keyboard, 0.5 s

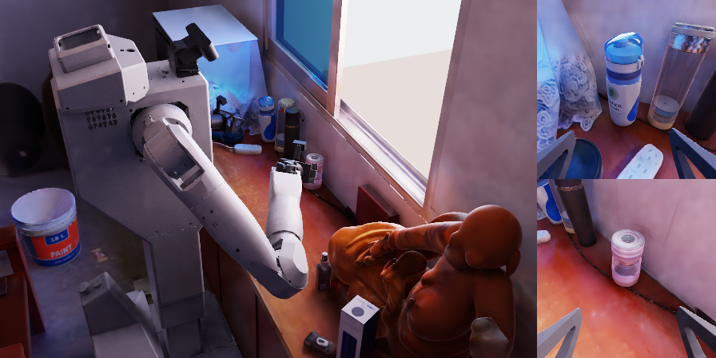R 118 1115 1689, 31 47 82, 94 -1 -35, 89. L -129 1138 2112, 80 18 58, 60 -6 -80, 89. Camera 1293, 0 56 83, 100 0 0

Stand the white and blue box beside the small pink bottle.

R> a5 r1 s93
